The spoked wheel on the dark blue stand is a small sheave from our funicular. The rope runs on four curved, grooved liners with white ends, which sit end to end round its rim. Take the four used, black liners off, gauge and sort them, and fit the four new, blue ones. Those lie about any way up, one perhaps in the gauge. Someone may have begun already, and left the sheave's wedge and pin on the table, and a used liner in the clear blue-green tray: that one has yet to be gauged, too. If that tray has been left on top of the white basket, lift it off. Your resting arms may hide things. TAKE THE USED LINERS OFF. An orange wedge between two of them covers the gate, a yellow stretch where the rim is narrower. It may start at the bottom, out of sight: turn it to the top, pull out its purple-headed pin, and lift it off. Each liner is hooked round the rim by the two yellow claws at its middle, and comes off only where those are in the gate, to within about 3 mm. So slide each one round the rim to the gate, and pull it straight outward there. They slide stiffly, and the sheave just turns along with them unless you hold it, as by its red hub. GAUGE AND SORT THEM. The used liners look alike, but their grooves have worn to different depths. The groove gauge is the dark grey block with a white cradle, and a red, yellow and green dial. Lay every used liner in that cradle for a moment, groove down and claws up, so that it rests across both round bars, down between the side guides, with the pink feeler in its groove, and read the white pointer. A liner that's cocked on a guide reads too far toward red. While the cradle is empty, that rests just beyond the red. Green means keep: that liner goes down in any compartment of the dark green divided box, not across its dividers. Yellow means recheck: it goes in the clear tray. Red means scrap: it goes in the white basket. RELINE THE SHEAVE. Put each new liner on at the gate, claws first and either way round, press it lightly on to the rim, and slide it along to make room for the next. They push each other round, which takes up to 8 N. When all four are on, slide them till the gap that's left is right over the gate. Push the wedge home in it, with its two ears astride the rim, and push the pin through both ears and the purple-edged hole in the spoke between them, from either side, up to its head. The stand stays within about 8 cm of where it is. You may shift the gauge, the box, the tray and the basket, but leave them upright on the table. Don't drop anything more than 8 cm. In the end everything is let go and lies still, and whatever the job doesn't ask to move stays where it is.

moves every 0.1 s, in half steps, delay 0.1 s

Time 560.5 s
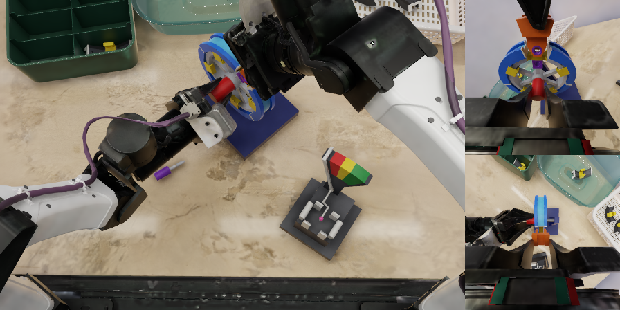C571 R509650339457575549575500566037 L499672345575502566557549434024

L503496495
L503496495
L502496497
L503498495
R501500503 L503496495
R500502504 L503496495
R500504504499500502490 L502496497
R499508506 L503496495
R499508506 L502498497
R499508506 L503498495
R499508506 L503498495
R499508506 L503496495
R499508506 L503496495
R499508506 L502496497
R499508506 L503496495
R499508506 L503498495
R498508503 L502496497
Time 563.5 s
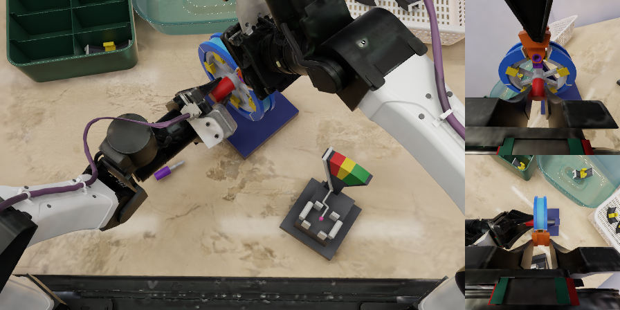C571 R508652341457576549575500566037 L499672345575502566557549434024

R495512509 L502496497
R492512509 L503496495
R493512508503502499490 L503496495
R496512507 L502498497
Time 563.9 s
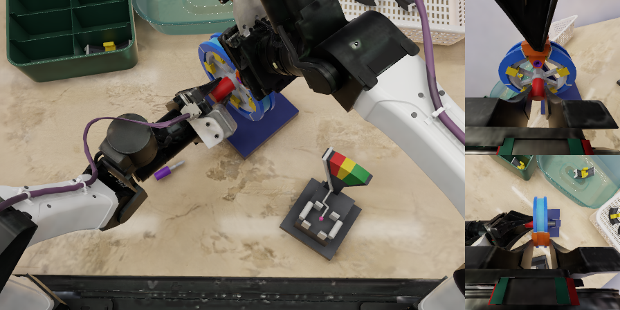C571 R508655342457576549575500566037 L499672345575502566557549434024

R497512505501502498490 L502496497
R498508503 L503496495
R499506502 L503496495
R499506502 L503498495
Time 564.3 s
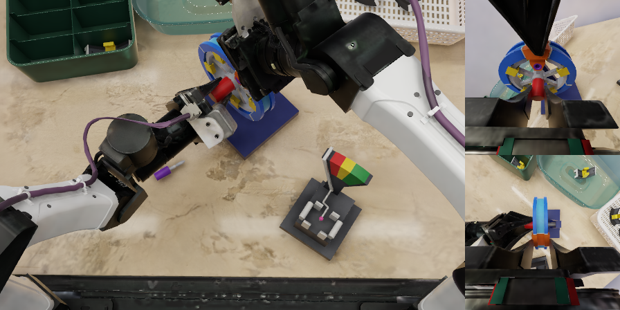C571 R507656342457575549575501566037 L499672345575502567557549434024

R499506502 L503498495
R499506502 L502496497
R499506502 L503496495
R499506502 L502496497
R499506502 L503496495
R501506503 L502496497
R502504504 L503496495
R502504504 L503498495
R502506504 L502498497
R501504503 L502498497
R501504503500500500523 L502500497503502499524
R502504501498500499523 L501500498500500500524
R503502499498500499521 L501502498500500500522
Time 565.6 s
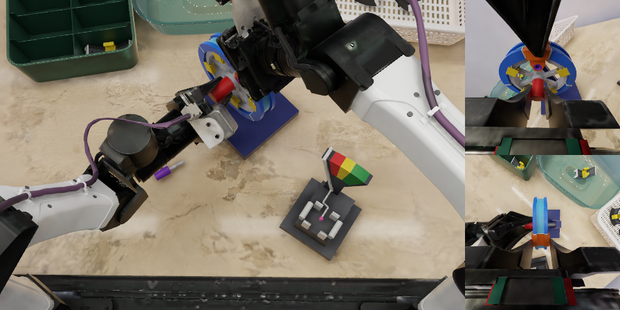C571 R507656342457575549575501566048 L499672345575501566557550435036

R503496495 L496510502
R512488484497498498500 L489512496495500504500
R518484476493498496500 L481514489495500504500
R527462465493498496500 L461516471493500505500
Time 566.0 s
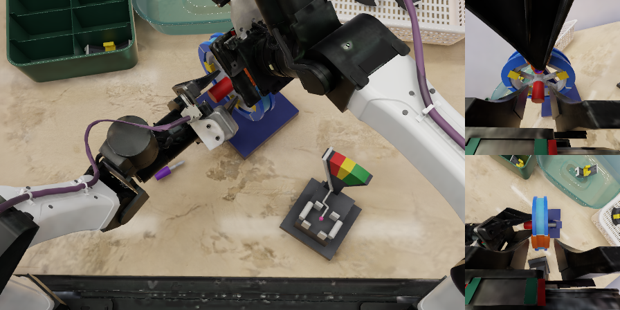C571 R507657342457576548575501566060 L500670344575499566557550435047

R534440457493498496500 L441518454493500505500
R533414459500498500500 L434520446492500507500
R533398463505498503500 L438526451490500506500
R530408469507500504500 L451558453474506513500
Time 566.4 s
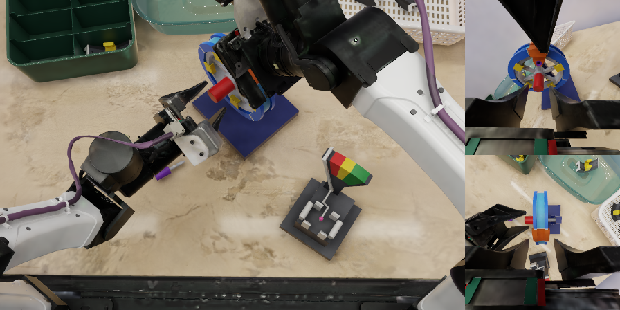C571 R509654340459578546575501566060 L494669338575498566558551436047

R527420469507500504500 L460594449458514520500
R524436475 L455612446444518525500
R520448477 L447618439434522526500
R519456479 L438618432429522526500
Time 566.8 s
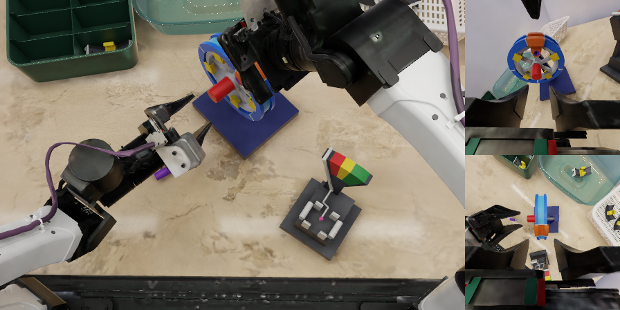C571 R510648338457577548575501566060 L489671334577504563554549432047

R516458479 L435618425425524526500
R515462481 L436620419423524525500
R515462481 L437618417421524524500
R514462483 L459592430438520520500
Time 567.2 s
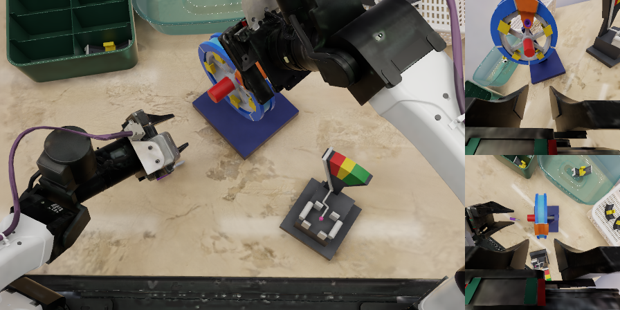C571 R511647338458577548575501566060 L479681328580527553544535417047

R513464485 L464572435445520515500
R511472488 L467560437451520513500
R507484492 L460554442452516511500
L469544450460514509500
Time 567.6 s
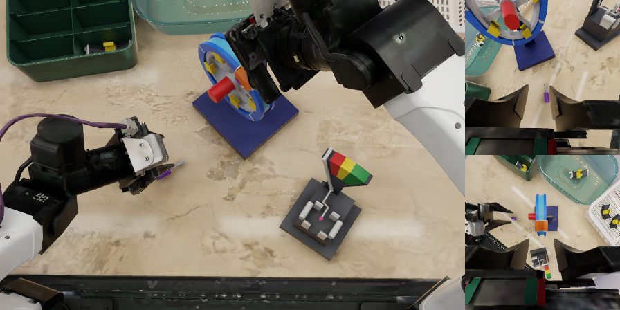C571 R512641336457575549576501566060 L473689323580542542536521409047

R499510502 L472542452462512506500
R498510503 L475540455463510504500
R497510505 L471536462463508504500
R497510505 L474530464466506503500
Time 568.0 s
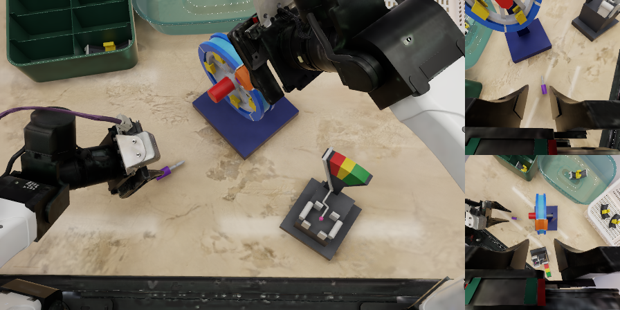C571 R513641335457575550576500565060 L469692322580549535533514407047

R498510503 L482524464469506501500
R498510503 L485520466472504500500
R498510503 L486516473476502498500
R498508503 L484514479476500498500
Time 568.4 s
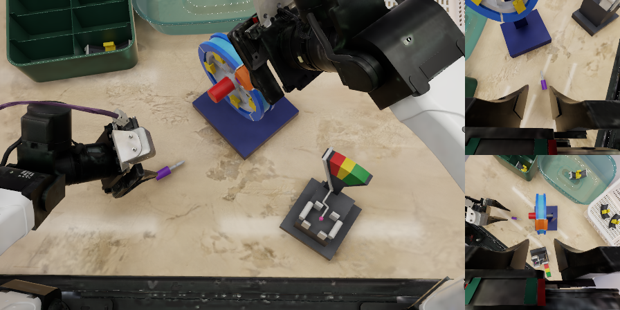C571 R513641335457575550575500566060 L467694321579553532532509406047

R498508503 L487512479477500496500
R498508503 L493512473479502497500
R498508503 L496512470480504495500
R498506503 L497512468480504495500
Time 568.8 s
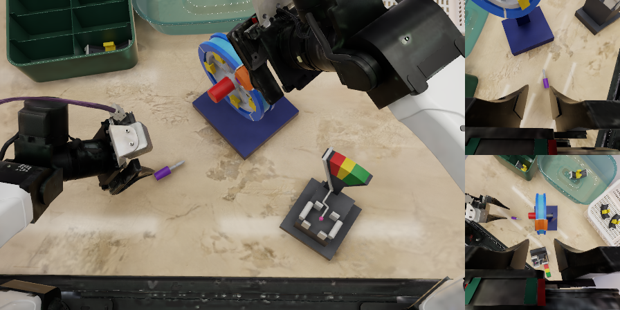C571 R513641336457576549575500566060 L465694323578554532533508406047

L497510468480504495500
L496510470480502495500
L497508473481502496500
L498510476486502496500
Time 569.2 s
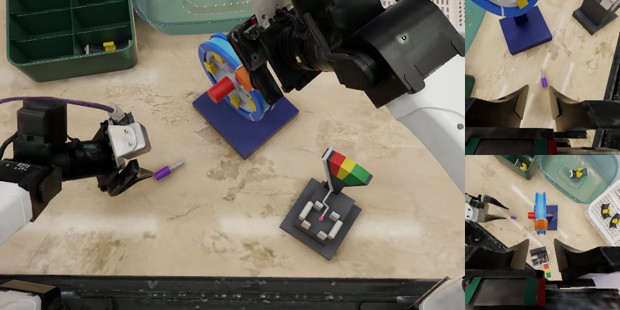C571 R513642336457576549575500566060 L465694321579554530532505405047

L499508481489502498500
L500506488493500500500
L500506493
hold
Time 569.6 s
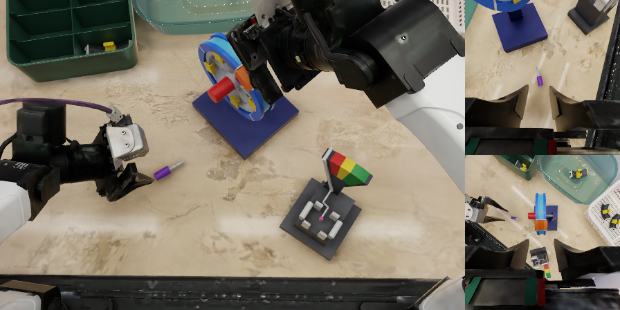C571 R513642336457576549575500566060 L465695319580554526531500405047

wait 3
L503498515505492499500
L504496530510484499500
L511506537514478496500
L518522533516474496500
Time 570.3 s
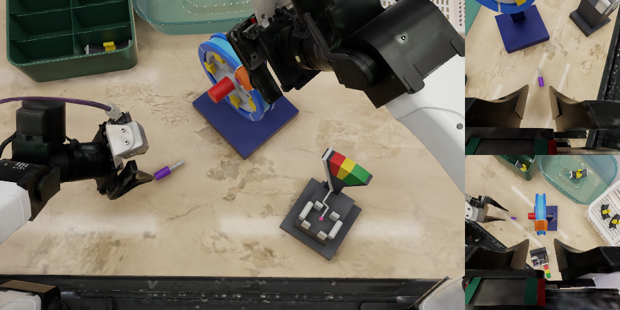C571 R512642336457576549575500566060 L465694321579553529534501406047

L520544518509480496500
L515550513506484497500
L511544513505488499500
L508526514507490500500
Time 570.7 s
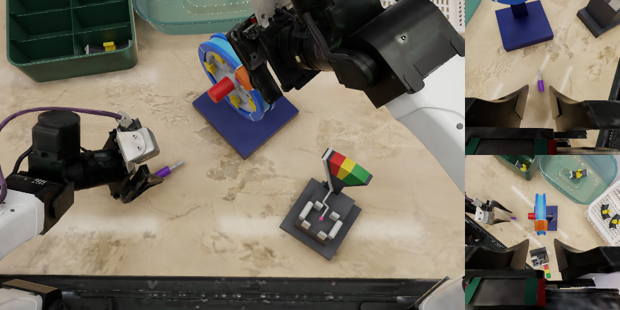C571 R512642336457576549575500566060 L468701321578552534539501408047

L506520510505494499500
L503516506504494500500
L502524501499494502500
L501526494
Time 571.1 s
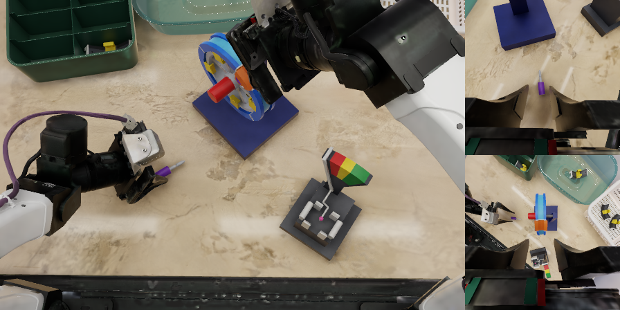C571 R512642336457576549575500566060 L469705322578552535540501408047

L500524496498496503500
L499522495
L499520495499496502500
L499520495499496502500
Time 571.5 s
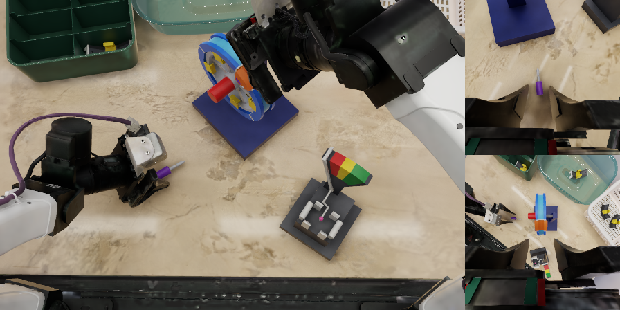C571 R512642336457576549575500566060 L470708321578553534540500408047

L499516495
L498512496
L497510494
L497510494
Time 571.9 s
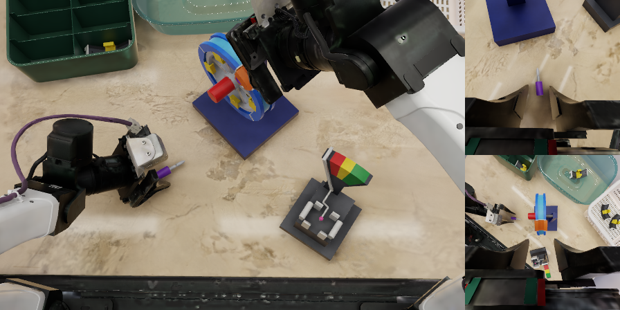C571 R512642336457576549575500566060 L470708321578553534540500408047

L497512494
L497510494
L497510494
L497510494
L497512494495498504500
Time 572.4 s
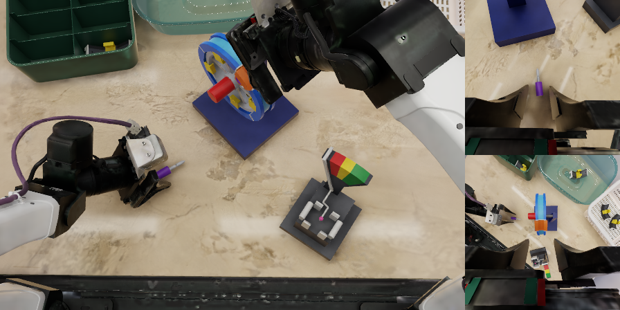C571 R512642336457576549575500566060 L470708321578552535541500409047

L495512493495498504500
L495510493495498504500
L495510493495498504500
L495510493
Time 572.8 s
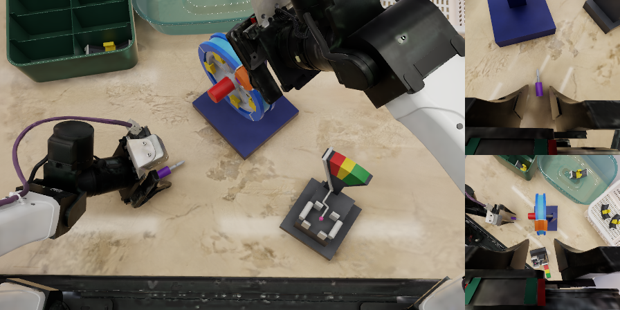C571 R512642336457576549575500566060 L470708321578552535541500409047

L495510493
L495510493
L495510493496500502460
L495510493496500502460
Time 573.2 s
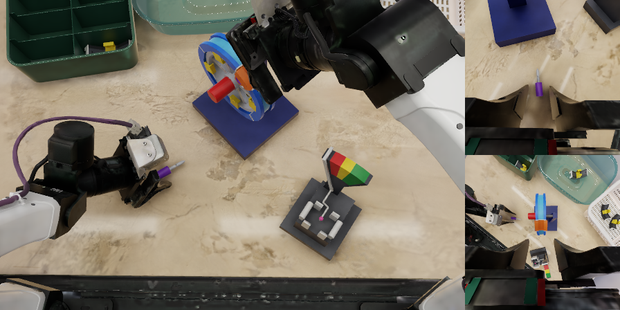C571 R512642336457576549575500566060 L470708321578552535541501409047

L493510496496500502463
L492508498498498503486
L494508499498498503486
L494508499498498503486
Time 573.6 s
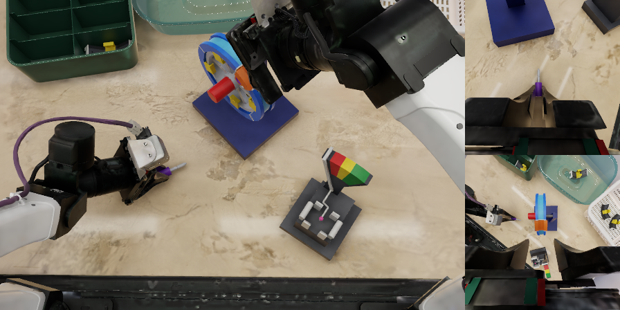C571 R512642336457576549575500566060 L471708320578552535541500409014

L494508499
L494508499
L494508499
L494508499
L494508499
L494508499
L494508499
L494508499
L494508499
L494508499
L494506499
L494508499
L494508499
R493496500503506502500 L492508493495498504490
R486492504507514504500 L491510488491498504490
R459488490517522510500 L487502479487498506490
R436482479525530517500 L487494471480500507490
R441476475527526518500 L488494472480500507490
R445462468532528525500 L496470486487502502490
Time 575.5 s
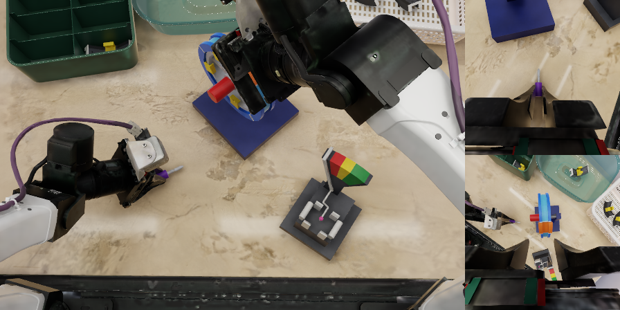C571 R507647333460575553579498562060 L469709318576556534542498409014

R454456471537532533500 L503446502498502499490
R460460470537532533500 L506434510505502496490
R456472461538530538500 L513422526514504492490
R461480464539532544500 L522408543524506486490
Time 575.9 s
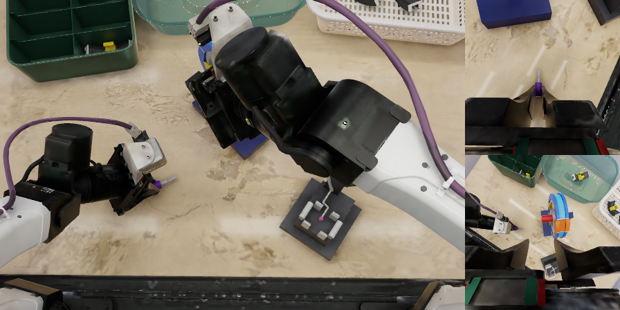C571 R499649326460566563583498556060 L466708314572563530544492411014

R479492472538536550500 L523414548525506485490
R486486480539538557500 L522424545524504486490
R494476494539540564500 L515430541520498493490
R499472502537540568500 L510430543518490501490
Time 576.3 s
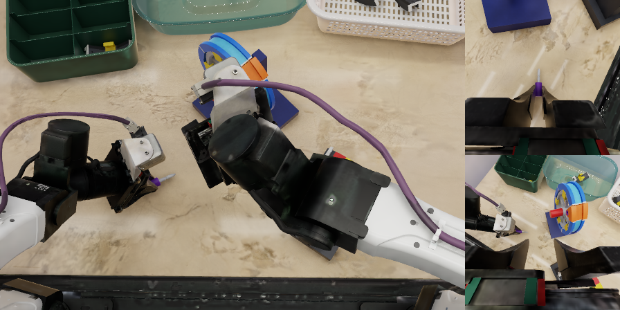C571 R496658318459552575588501547060 L466705314571563530545492411014

R503468506533538567500 L517400554528486504490
R504462509527534564500 L526374563536482505490
R504458509525530561500 L531362566541482505490
R508458507523526557500 L536358565545480503490
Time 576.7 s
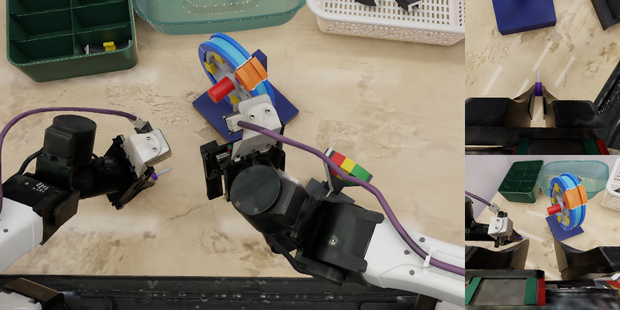C571 R497664317461535585592515536060 L466698316563568537549502413014

R510464503519524555500 L539360560543480502490
R513468501517522554500 L544360556543480502490
R509462501515518546500 L535380551537484496490
R510466499513516545500 L539374553541484494490
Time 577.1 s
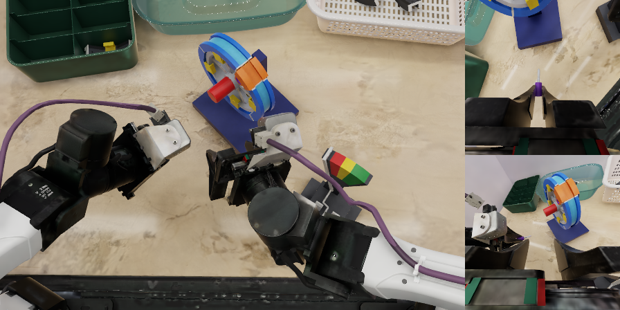C571 R499666317463523590591528530060 L470687320554568550552520417014

R510470499512516546500 L543370550542482495490
R513482498511516545500 L553360549545484494490
R514498496508516542500 L570354550547488490490
R511506497507516539500 L567366548546486488490
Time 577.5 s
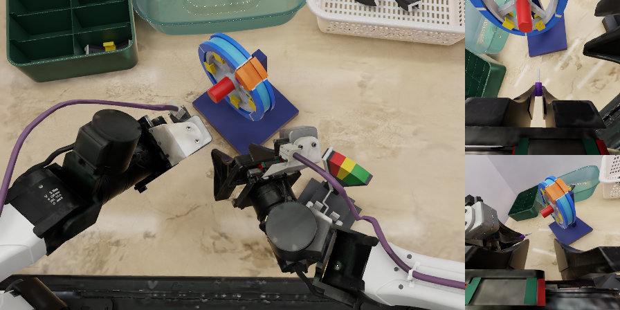C571 R501666317465514593588539527060 L474679322547565559553533422014

R510508494505514535500 L566380543542488487490
R507498495504510530500 L554394538536490482490
R505494496503508523500 L556400539530492476490
R505496496502506517500 L560408537527496474490
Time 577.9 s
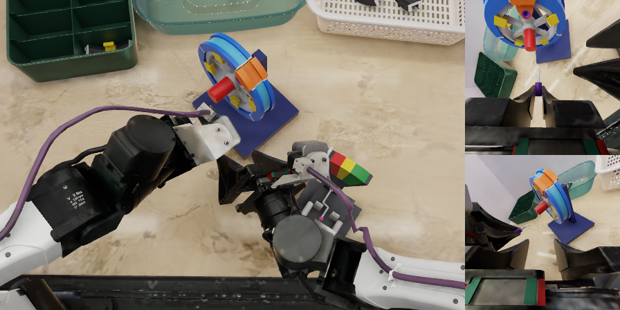C571 R503671317469509595584548523060 L480672324540561569552547428014

R506508494501506510500 L569412533525502473490
R507514492499506506500 L570414531522504469490
R504510493500504504500 L565412531523504467490
R503504495499504506500 L561408531522502466490
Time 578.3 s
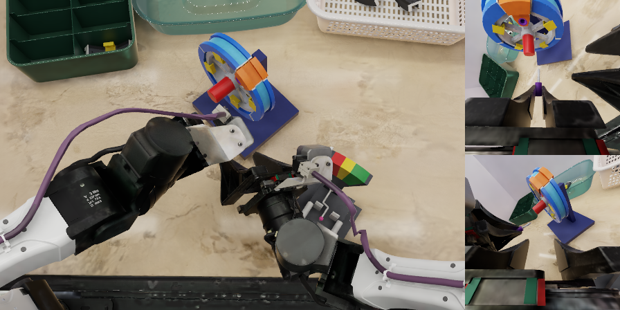C571 R504674316470508595584550522060 L483672325538561570550550430014

R503500495500504507500 L560410532522502466490
R501498494501504505500 L560412537519502467490
R501498494500504504500 L558416540519502467490
R500496496 L557416538519502467490
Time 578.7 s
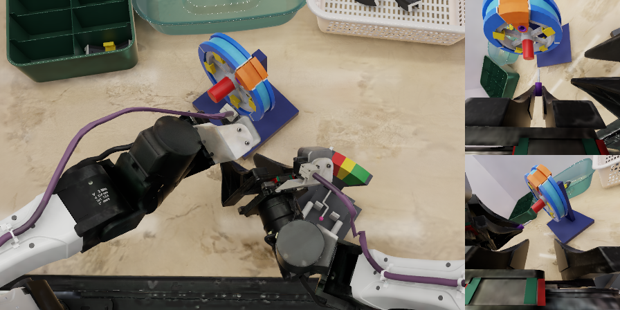C571 R504675316470508595583551522060 L485672326538560571550551430014

R500494496 L552416535519502467490
R500494496 L547414534519502467490
R500494496 L548412532520502465490
R502496497 L546412531520502465490
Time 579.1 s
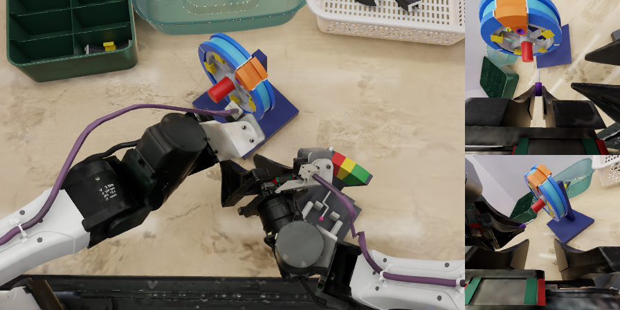C571 R504675316470508595583551522060 L486672326537561570549551430014

R501496498 L546412531519502467490
R502496501 L545414530519502467490
L541420528518502469490
L535442520513502473490
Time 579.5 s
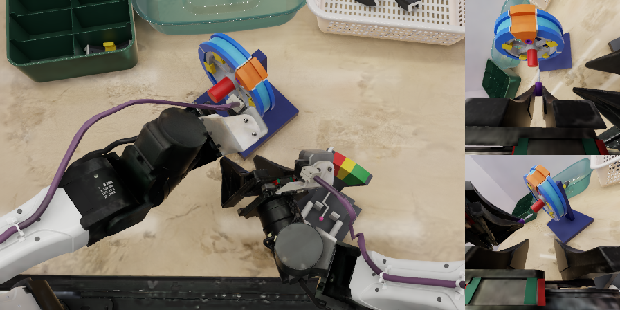C571 R504675316472508596583552520060 L489667328540556572552551432014

L524464511508502482490
L515476506505502487490
L509484505503500490490
L503490502
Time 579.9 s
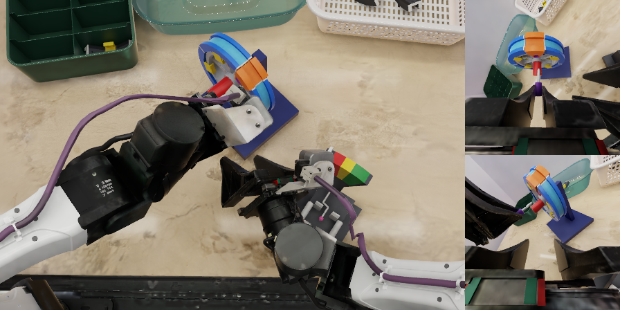C571 R504674316472508596583552520060 L492663330546550574555550433014

L499494502
L497498501
L496498500
L496498500
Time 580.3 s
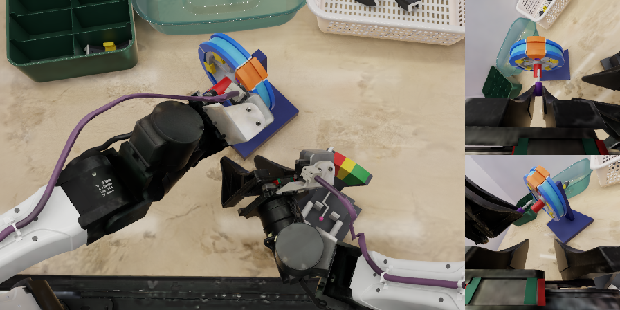C571 R504674316472508596583552520060 L493662330547548574556549433014

L496498500
L496500500
hold
hold
hold
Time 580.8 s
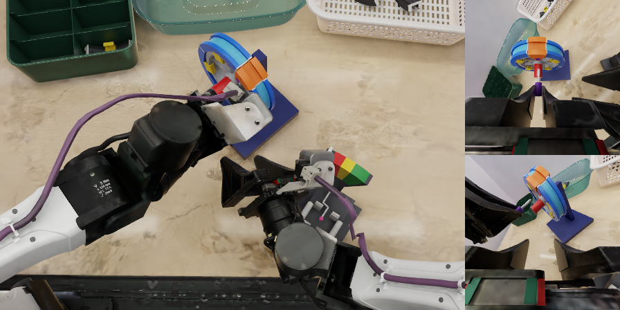C571 R504674316472508596583552520060 L493661330547548574557549433014

hold
L501502503
L502500504502500501490
L506498510503500499490
L508500514
L508502514
L511504513
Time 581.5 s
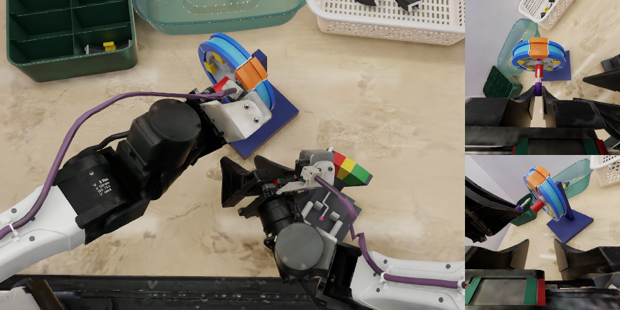C571 R504674316472508596583552520060 L493661331546547575557549434014

L512510511
L510512510
L511510509
L510508506
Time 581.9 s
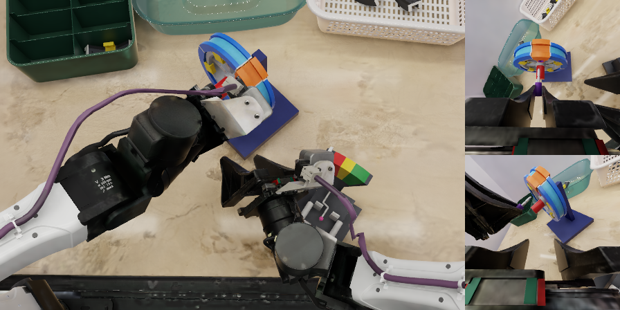C571 R504674316472508596583552520060 L493661332546547576558549435014

L511508504
L511506504
L509508505
L510506503
